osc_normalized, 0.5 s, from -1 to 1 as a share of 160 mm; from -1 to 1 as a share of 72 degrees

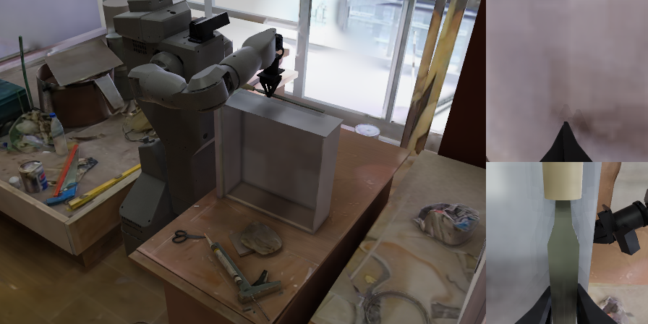R 354 87 495, -1 -1 -100, -2 100 -1, 19. L 403 125 258, 48 -88 -4, -88 -48 0, 0. Camera 1199 -1331 1299, -47 68 -56, 82 57 0

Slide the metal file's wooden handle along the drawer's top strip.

[0.000, 0.003, -0.002, 0.000, 0.000, 0.000, 1.00, 0.000, 0.000, 0.000, 0.000, 0.000, 0.000, 0.99]
